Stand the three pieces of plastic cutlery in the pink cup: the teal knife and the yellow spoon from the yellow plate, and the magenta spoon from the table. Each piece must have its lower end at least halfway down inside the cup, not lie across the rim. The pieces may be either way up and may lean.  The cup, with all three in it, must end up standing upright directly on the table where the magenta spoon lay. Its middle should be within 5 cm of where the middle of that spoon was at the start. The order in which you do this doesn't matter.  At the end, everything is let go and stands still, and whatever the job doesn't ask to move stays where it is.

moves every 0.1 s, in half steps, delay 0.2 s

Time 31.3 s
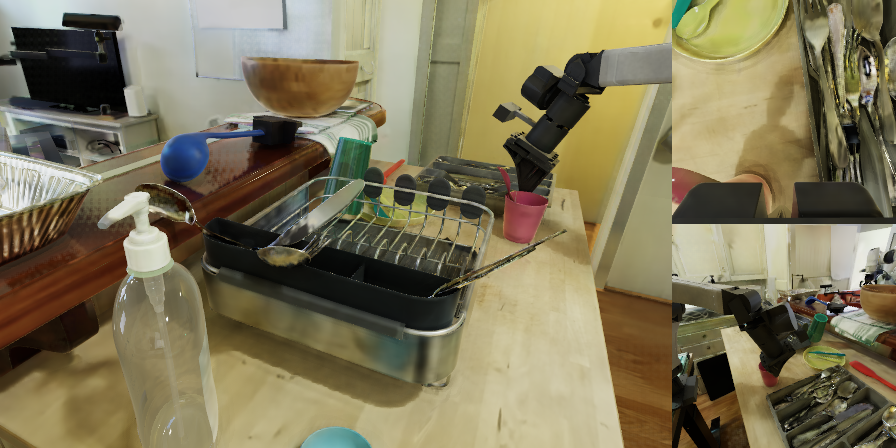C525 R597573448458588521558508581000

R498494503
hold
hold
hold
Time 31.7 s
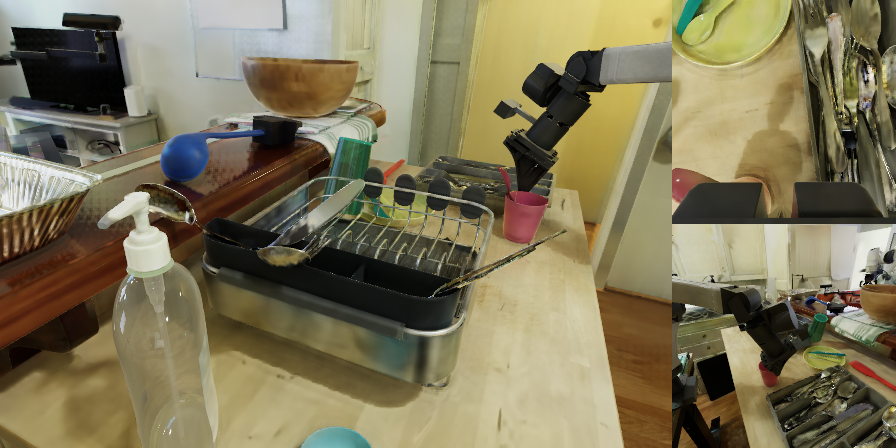C525 R596572449456587521557509581000

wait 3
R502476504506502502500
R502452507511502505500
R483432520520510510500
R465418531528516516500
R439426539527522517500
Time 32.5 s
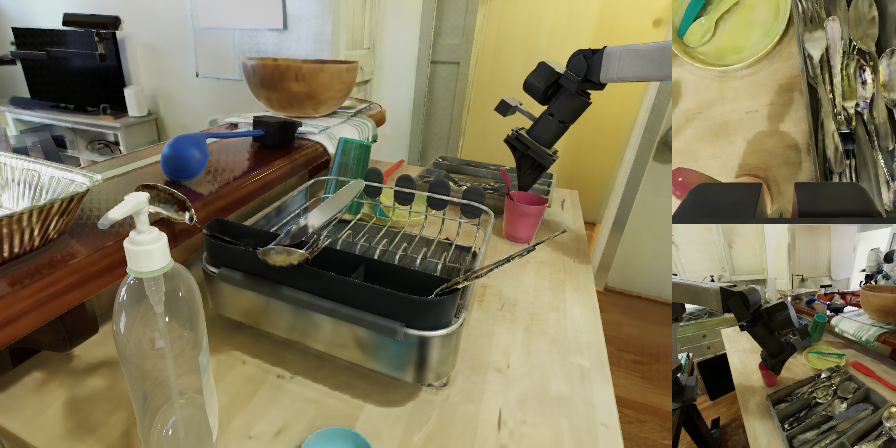C525 R596570450456587523558508581000

R422434549525528516500
R407442553523530517500
R425468544516526512500
R430502538510528510500
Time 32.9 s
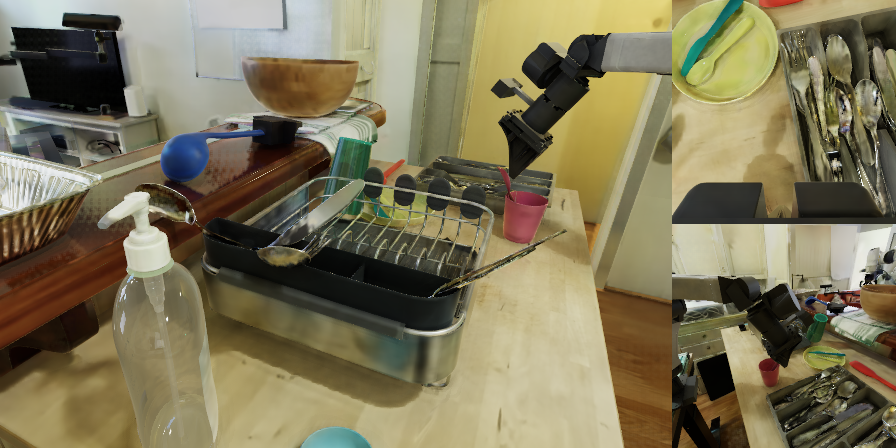C525 R587560456452580536564505576000

R431516534507532508500
R414510539510534510500
R424496533512528511500
R420492528515528513500
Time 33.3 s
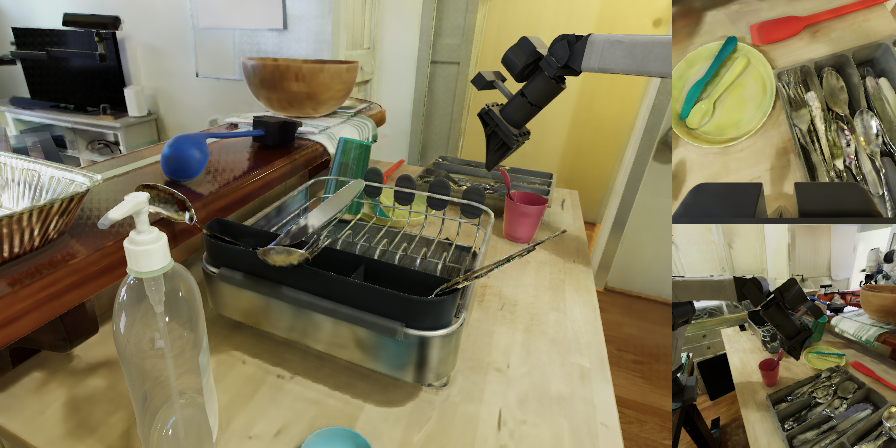C525 R578563460454579542572506569000

R420494528518530513500
R409498533521534515500
R421500526518528513500
R419506523517528515500
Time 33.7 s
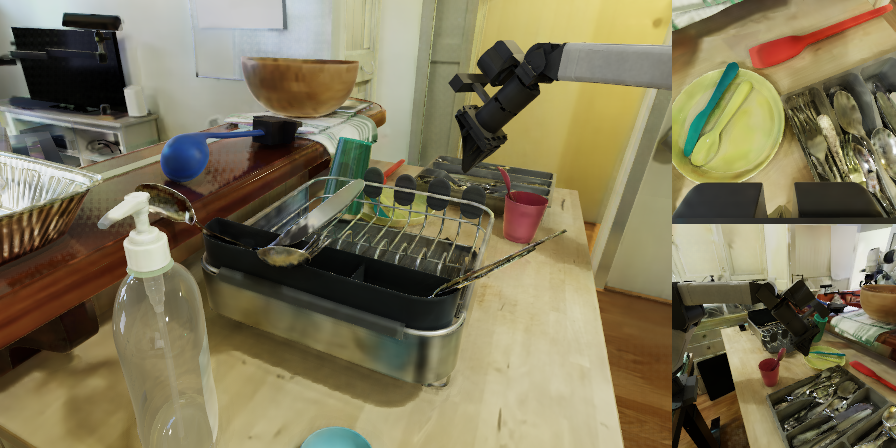C525 R566564462456575550579506561000

R419504523518530516500
R408504527521534518500
R423500520519528514500
R420504518520530517500
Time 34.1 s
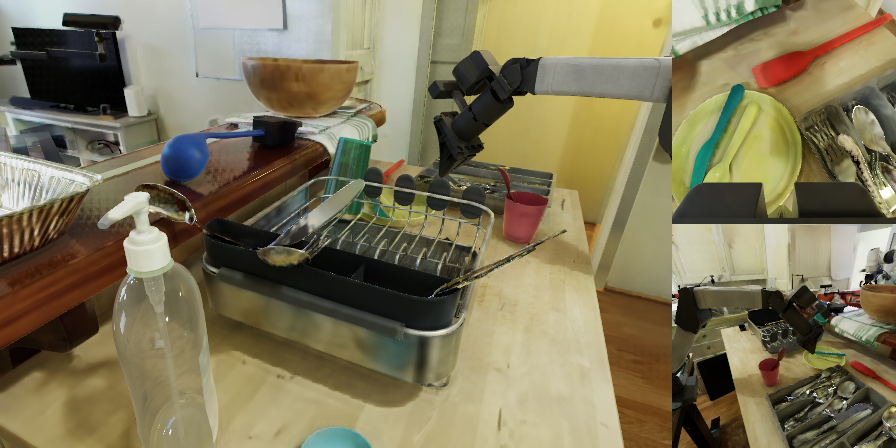C525 R555568463459571558584506553000

R423508518520532517500
R423510523521534518500
R434508519518528516500
R448512514517526515500
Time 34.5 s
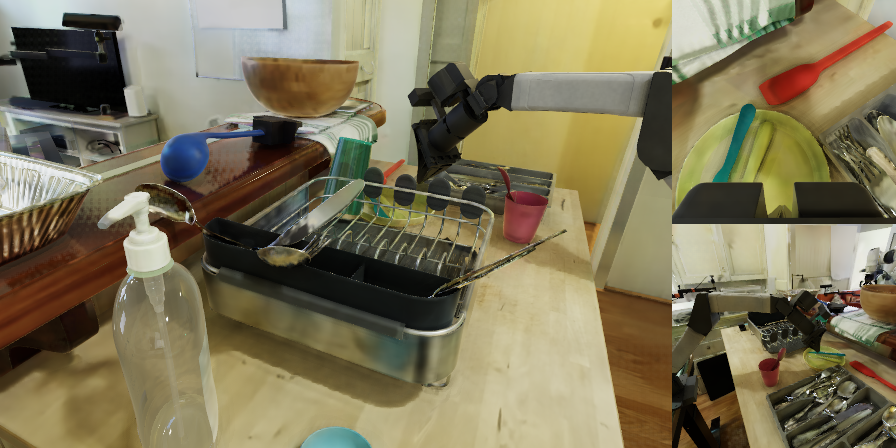C525 R544572464462565566589506544000

R459508515515526513500
R465506517515524513500
R468508514513522512500
R470508508512518511500
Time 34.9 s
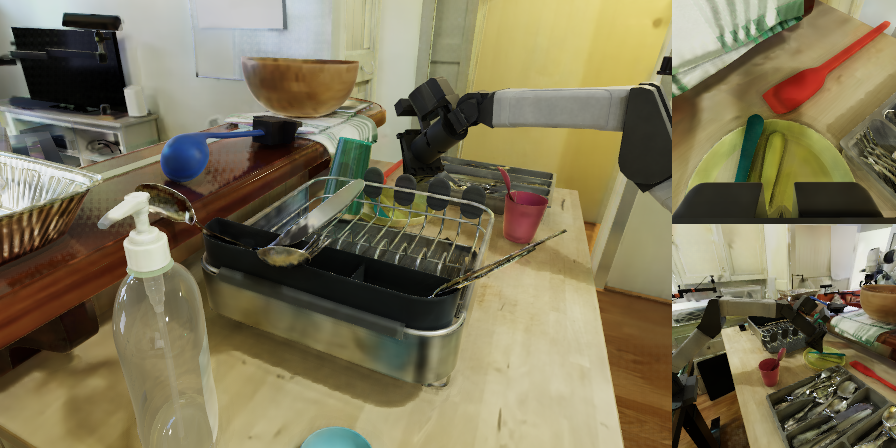C525 R539576465467561572593507536000

R471504506512516511500
R471500506512514511500
R471502506512514511500
R472504504510514510500
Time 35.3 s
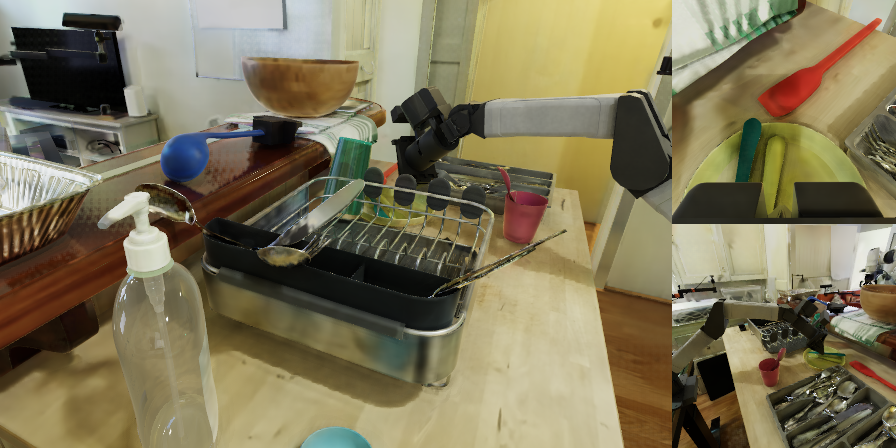C525 R537579466471559575595507531000

R475502504508512509500
R476496502508508509500
R480490500508506509500
R482488501508506509500
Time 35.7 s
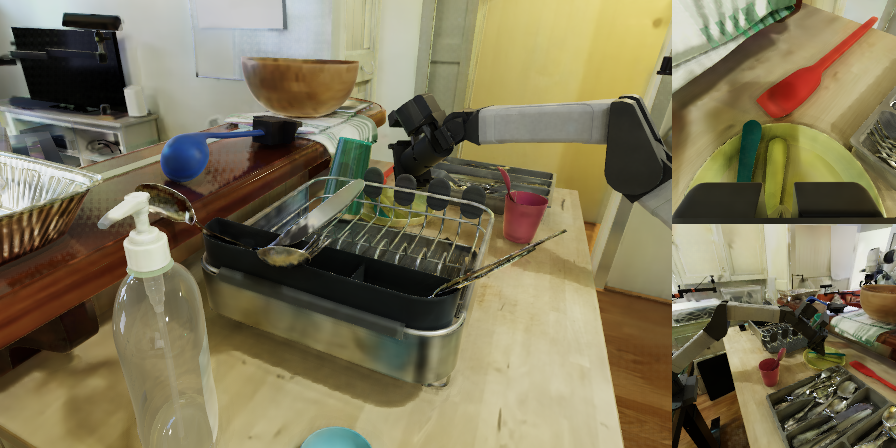C525 R536582466473558577596508528000

R483488500507506508500
R484490498507506508500
R485494497505504506500
R490496497
